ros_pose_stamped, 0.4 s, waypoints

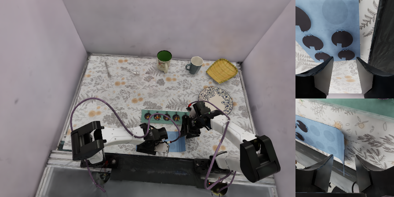R 152 -153 41, 0 45 -89, 3 -89 -45, 45. L 94 80 26, 3 -5 -100, -99 14 -4, 49. Camera -100 44 937, 47 2 -88, 4 -100 0
right_pose: {position: {x: 0.1523, y: -0.1525, z: 0.0408}, orientation: {x: -0.972, y: -0.013, z: -0.005, w: 0.233}}
right_gripper: {position: 0.0447}
left_pose: {position: {x: 0.0945, y: 0.0799, z: 0.0262}, orientation: {x: 0.654, y: -0.756, z: 0.028, w: 0.005}}
left_gripper: {position: 0.0491}

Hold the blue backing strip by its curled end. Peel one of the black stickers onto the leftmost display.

right_pose: {position: {x: 0.1522, y: -0.1522, z: 0.0410}, orientation: {x: -0.972, y: -0.013, z: -0.004, w: 0.234}}
right_gripper: {position: 0.0255}
left_pose: {position: {x: 0.0921, y: 0.0833, z: 0.0170}, orientation: {x: 0.654, y: -0.756, z: 0.008, w: -0.003}}
left_gripper: {position: 0.0492}
